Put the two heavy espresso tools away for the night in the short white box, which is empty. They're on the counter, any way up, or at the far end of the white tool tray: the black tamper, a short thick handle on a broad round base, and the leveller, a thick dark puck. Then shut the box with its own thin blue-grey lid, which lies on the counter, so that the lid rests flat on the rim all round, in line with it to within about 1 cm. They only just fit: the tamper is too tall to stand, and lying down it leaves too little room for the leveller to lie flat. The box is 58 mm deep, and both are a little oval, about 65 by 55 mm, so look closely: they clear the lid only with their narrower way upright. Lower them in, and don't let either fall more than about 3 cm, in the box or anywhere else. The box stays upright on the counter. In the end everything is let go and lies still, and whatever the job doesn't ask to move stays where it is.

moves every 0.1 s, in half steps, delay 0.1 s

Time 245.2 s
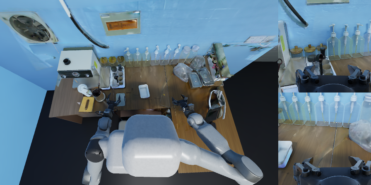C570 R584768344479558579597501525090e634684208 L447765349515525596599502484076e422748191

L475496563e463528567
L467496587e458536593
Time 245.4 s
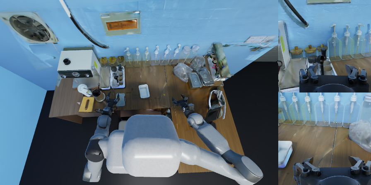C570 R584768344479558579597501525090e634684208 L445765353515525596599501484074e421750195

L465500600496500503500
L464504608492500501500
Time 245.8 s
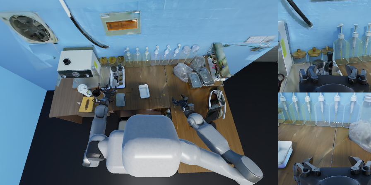C570 R584768344479558579597501525090e634684208 L437765376514530594599502485074e414758220

L473520610482498501500e471506635
L473528610480498504500e467492636
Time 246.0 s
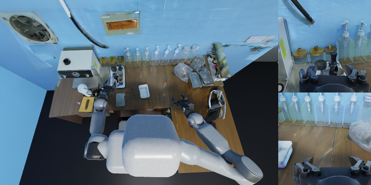C570 R584768344479558579597501525090e634684208 L434767387513536592599501485074e412759234

L475532610480498504500
L476544606478498502500
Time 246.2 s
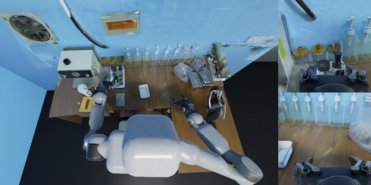C570 R584768344479558579597501525090e634684208 L432769395513541590599501486074e409758244

L480548603476498502500e418426632
L474562596475496507500e437424627
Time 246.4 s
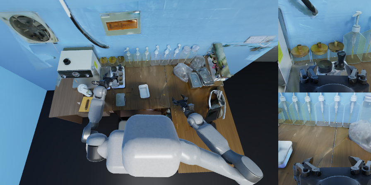C570 R584768344479558579597501525090e634684208 L431773406513548587599499486074e405754257

L481570589477498506500
L488572571478498504500
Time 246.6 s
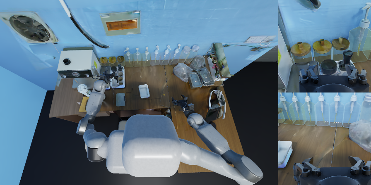C570 R584768344479558579597501525090e634684208 L429779416511555583599500487074e400747269

L490564557482496501500e512462577
L492548536488498502500
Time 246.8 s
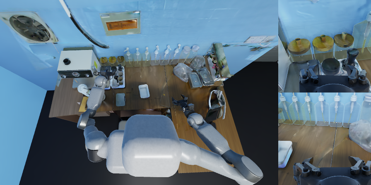C570 R584768344479558579597501525090e634684208 L428785423510560579599500488074e401743278

L494536521492500503500
L497520509
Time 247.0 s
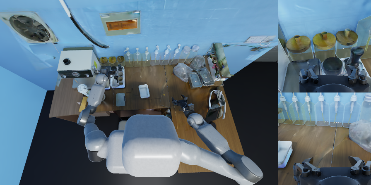C570 R584768344479558579597501525090e634684208 L428789426509563577599500488074e402741283

L501506504
hold
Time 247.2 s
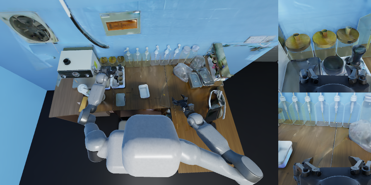C570 R584768344479558579597501525090e634684208 L427791426509564576599500488074e402740284

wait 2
L507506505502498500500
L510510510
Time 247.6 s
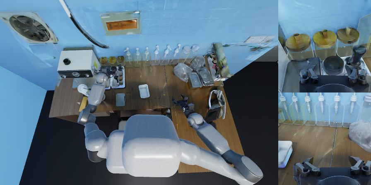C570 R584768344479558579597501525090e634684208 L427791427508564576599500489074e403740285

L511522518500496498500
L508530525498494500500e515488530
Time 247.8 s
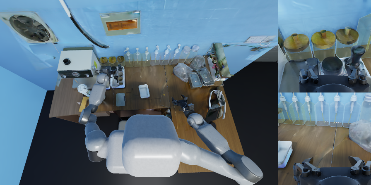C570 R584768344479558579597501525090e634684208 L429792428508563577599500489074e404741286

L508536525e513484530
L502538522
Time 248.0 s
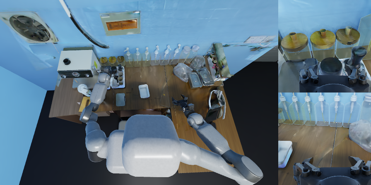C570 R584768344479558579597501525090e634684208 L430795431507564577600500491074e406740289

L499536514
L497528509
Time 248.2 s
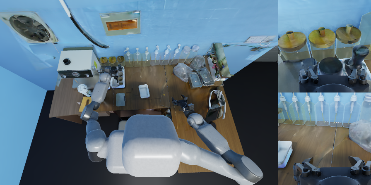C570 R584768344479558579597501525090e634684208 L430800433507564577600500491074e408739291

L497518507
L499512504
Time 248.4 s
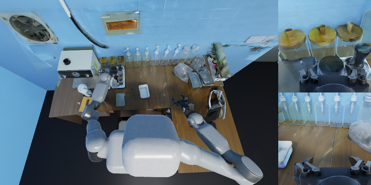C570 R584768344479558579597501525090e634684208 L430801434506564577600500491074e409738292

L498506502500498500460e493490505
L500502500500500500460e491490504
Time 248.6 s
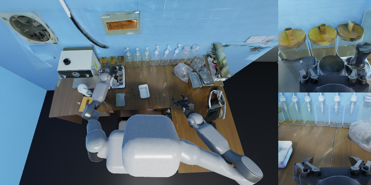C570 R584768344479558579597501525090e634684208 L430802434506564577600500492069e409738293

L498500500500500502460
L496500501500500500460
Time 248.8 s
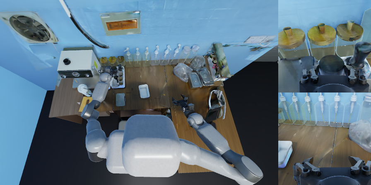C570 R584768344479558579597501525090e634684208 L431802434506564577600500492064e409737293

L498500500500500500460
hold
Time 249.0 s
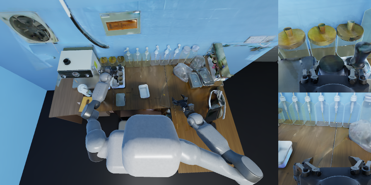C570 R584768344479558579597501525090e634684208 L430802434506564577600500492064e408737293

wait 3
L498494500
L498486498
L499466496
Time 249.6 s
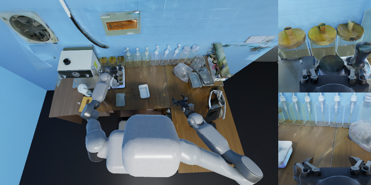C570 R584768344479558579597501525090e634684208 L430802434506564576600500492064e408737293

L504446497
L511420494504504499490
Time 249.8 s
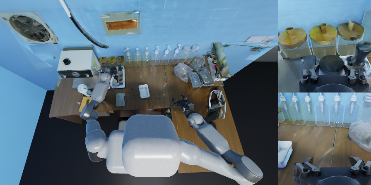C570 R584768344479558579597501525090e634684208 L429800433506565576600501492064e406737292

L516406489506508501490e451476486
L527406481512522508490e434462481
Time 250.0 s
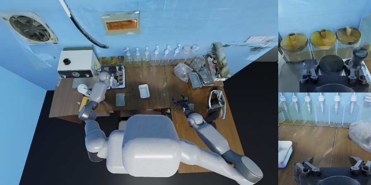C570 R584768344479558579597501525090e634684208 L430793431507565576600501491064e403736291

L536412475515534516490
L553434466516548522490
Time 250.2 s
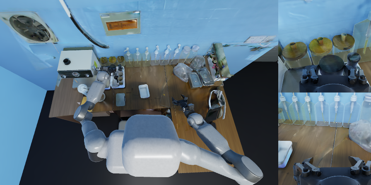C570 R584768344479558579597501525090e634684208 L432784429511562577598505482064e396732288

L562446462519560525490
L564462458519566527490e441436490
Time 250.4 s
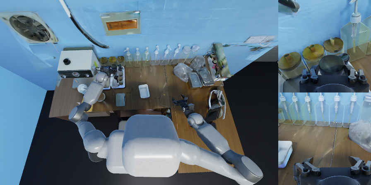C570 R584768344479558579597501525090e634684208 L437779425520559578592515465064e390727286

L564472458517568529490e455438500
L569482455516566534490
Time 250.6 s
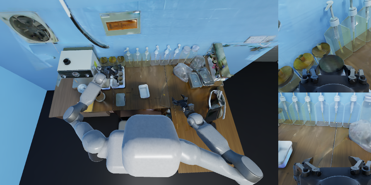C570 R584768344479558579597501525090e634684208 L445776419536557574575530440064e383720285

L573486454514566534490
L579492451513566536490
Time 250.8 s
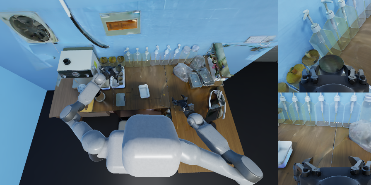C570 R584768344479558579597501525090e634684208 L450776415544558568559539429064e382716286

L577492454513564538490
L583498451511562541490
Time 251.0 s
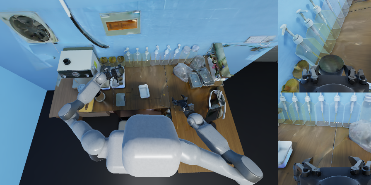C570 R584768344479558579597501525090e634684208 L458777408551564557528550418064e382712289

L589500450511560541490
L592504449512558545490
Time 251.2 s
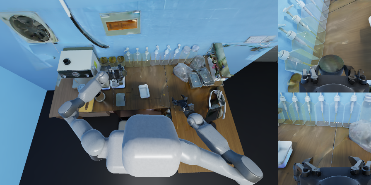C570 R584768344479558579597501525090e634684208 L464777404552569550509555417064e383709292

L589508450513558549490
L592510449513556550490e548484552
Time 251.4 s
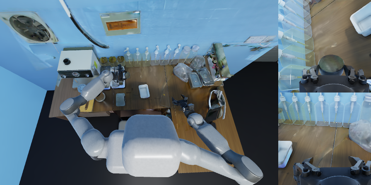C570 R584768344479558579597501525090e634684208 L472779399549576543482557420064e386707297

L591512451515552552490e557486555
L591516451517548552490
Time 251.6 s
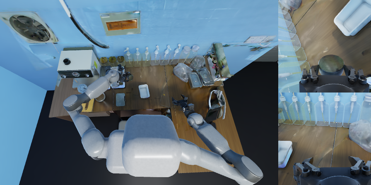C570 R584768344479558579597501525090e634684208 L480781394541583537456554429064e391705302

L585518454520546555490
L577522456524542557490
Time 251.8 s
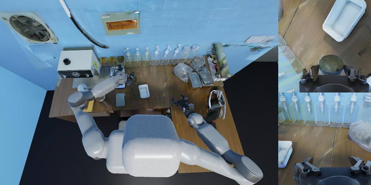C570 R584768344479558579597501525090e634684208 L488784389530588537434547441064e398703308

L576524458527540558490
L568530461529534558490
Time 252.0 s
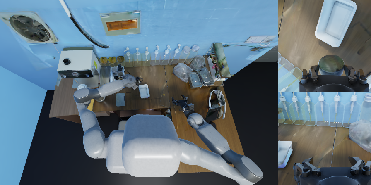C570 R584768344479558579597501525090e634684208 L496787384513589543414532460064e410700316

L565532468532530555490
L550534475528522546490e608514527
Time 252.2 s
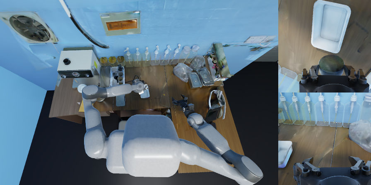C570 R584768344479558579597501525090e634684208 L503790381501585553406518472064e422700321

L541534480525518536490e594524514
L525528490516508522490
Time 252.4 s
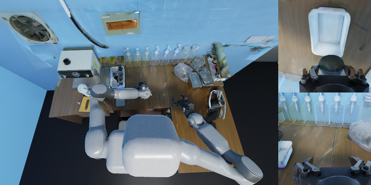C570 R584768344479558579597501525090e634684208 L507793379495581559403509479064e430701322

L519522493508504511490
L507506503
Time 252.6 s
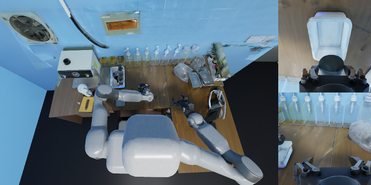C570 R584768344479558579597501525090e634684208 L509796378491578562402504482064e436703323

hold
L501496504
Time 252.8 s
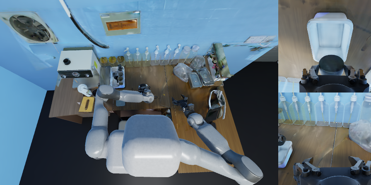C570 R584768344479558579597501525090e634684208 L509797378491577563402503482064e437704323

L503496504
L503496504
L502496502
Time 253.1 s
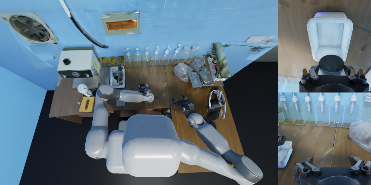C570 R584768344479558579597501525090e634684208 L509797378490577563402503482064e437704323

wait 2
L505502503
L509508503499502496490
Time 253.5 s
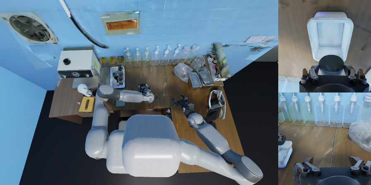C570 R584768344479558579597501525090e634684208 L510796378490577563402503482064e438704323

L509524503
L503536504498500498490
